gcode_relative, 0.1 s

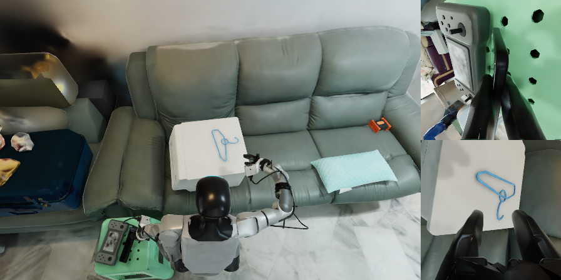R 351 -185 839, 56 63 -53, 59 15 79, 33. L 26 399 647, -1 68 -73, -15 -72 -68, 9. Camera -156 -20 1904, 51 1 -86, -2 -100 -2

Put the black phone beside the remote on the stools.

T1 G91 G1 X0.0 Y0.0 Z0.0 A0.0 B0.0 C0.0 S34.0
T2 G91 G1 X-0.1 Y0.2 Z0.6 A-0.1 B-0.1 C0.0 S49.2
